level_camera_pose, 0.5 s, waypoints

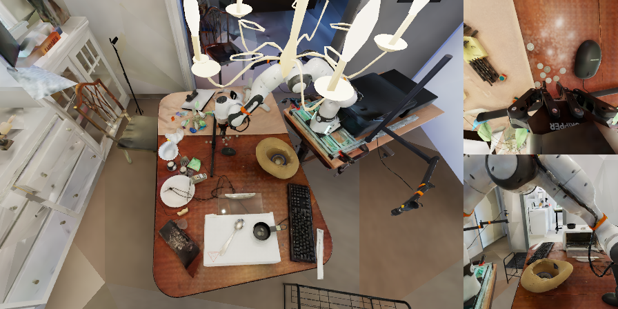R -59 1140 918, 0 100 0, -19 0 -98, 32. Camera 1195, 0 84 55, 100 0 0
R485785479500600500481500402032

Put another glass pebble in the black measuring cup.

R485787475500600500427501432031
